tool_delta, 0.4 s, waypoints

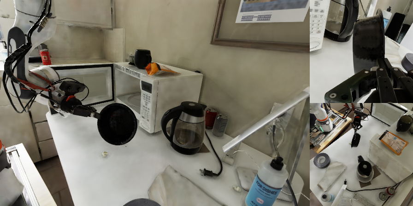R -223 326 589, 95 20 -26, -18 -34 -92, 5. Camera 483, 3 39 92, 100 -7 0

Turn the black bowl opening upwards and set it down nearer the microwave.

R502466482510512457495
